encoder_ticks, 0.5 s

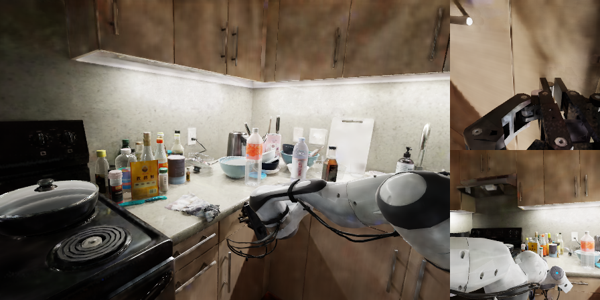R joints -27 96 42 -39 17 180 18, 896 -213 -80, 84 4 -55, 54 10 84, 12. Camera 262 419 396, 76 -63 -18, -63 -77 3
1737,3140,2523,1603,2247,4092,2251,12

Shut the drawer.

1712,3108,2519,1533,2252,4121,2251,30
